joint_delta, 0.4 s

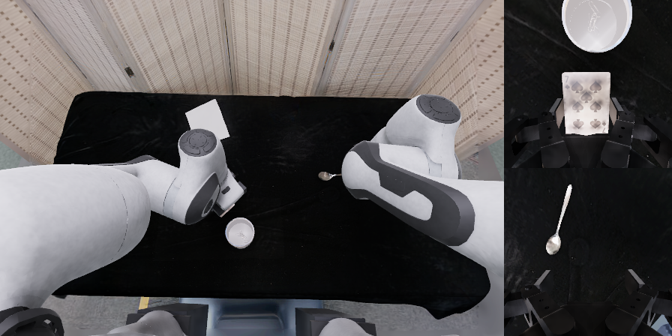R joints 19 -12 -25 -152 -4 142 13, 414 -279 175, 1 5 -100, -87 -49 -3, 85. L joints 7 -1 -28 -156 -1 154 68, 370 106 98, -3 1 -100, -72 69 3, 54. Camera 133 -9 861, 41 2 -91, 4 -100 -1

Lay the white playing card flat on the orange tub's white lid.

R489508486515483482477501 L482465486469465513483499
